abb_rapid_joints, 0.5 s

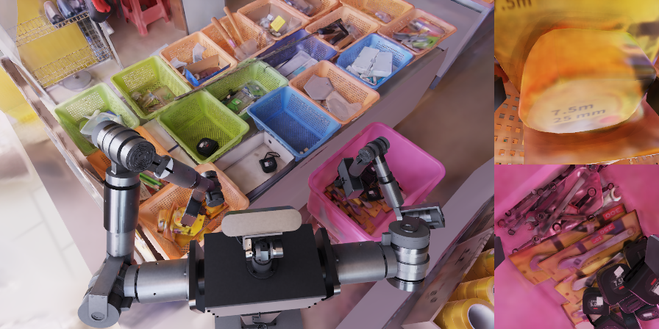R joints 137 -52 -109 -100 57 128 -61, 383 -415 -7, 2 3 -100, 100 2 2, 80. L joints -56 106 48 -122 -142 48 32, 291 251 91, -3 39 -92, -95 28 15, 80. Camera -150 36 1176, 51 -3 -86, -9 -100 -2
T_ROB_R: MoveAbsJ [137.0,-52.0,-109.3,-100.2,57.3,127.8,-61.5], vmax, fine, tool0;
T_ROB_R: g_MoveTo 79.9;
T_ROB_L: MoveAbsJ [-56.1,105.6,48.3,-122.3,-142.4,47.9,31.9], vmax, fine, tool0;
T_ROB_L: g_MoveTo 80.0;

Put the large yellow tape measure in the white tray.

T_ROB_R: MoveAbsJ [137.2,-52.1,-109.4,-99.8,57.2,127.7,-61.7], vmax, fine, tool0;
T_ROB_L: MoveAbsJ [-53.3,103.7,47.7,-123.1,-138.4,48.3,28.1], vmax, fine, tool0;
T_ROB_L: g_MoveTo 41.1;
